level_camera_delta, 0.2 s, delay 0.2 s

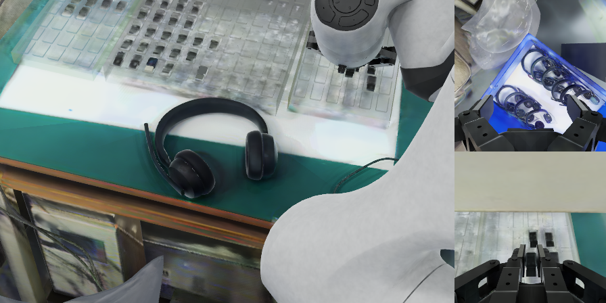R 188 796 873, 18 79 58, 96 0 -29, 13. L -461 562 319, -1 100 2, 50 2 -87, 85. Camera 874, 0 76 65, 100 0 0

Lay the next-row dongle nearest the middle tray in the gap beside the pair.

R440484506500500500487
